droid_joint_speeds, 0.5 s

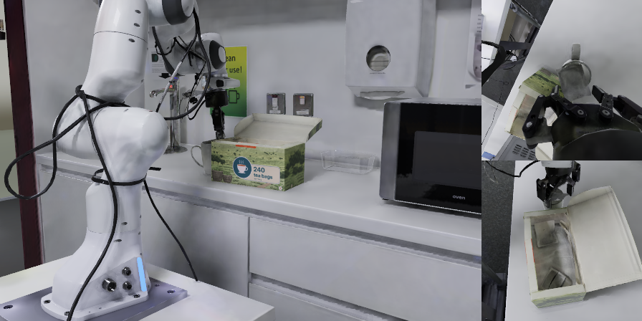R joints 16 15 8 -103 -9 114 78, 575 211 105, -2 -15 -99, 78 62 -11, 82. Camera -584 -825 321, 76 63 -18, 64 -77 0

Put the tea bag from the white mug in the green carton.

[0.00, 0.01, 0.00, 0.02, -0.01, -0.02, 0.00, 0.68]
